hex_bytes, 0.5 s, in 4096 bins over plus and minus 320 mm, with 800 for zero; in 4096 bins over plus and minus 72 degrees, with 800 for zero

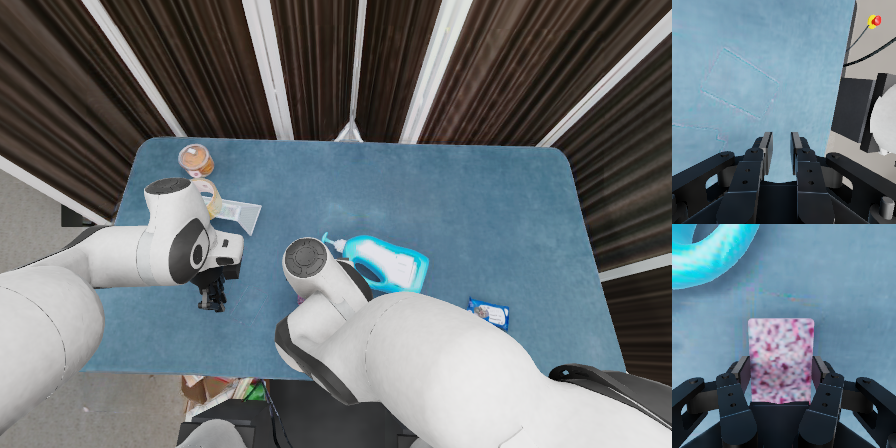R -40 819 134, 1 100 0, 3 0 -100, 54. L -263 757 100, 2 89 -45, 9 -45 -89, 18. Camera 870, 1 93 36, 100 -1 0

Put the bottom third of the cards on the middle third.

8018048238008008009788607B18537EC7F9819F36
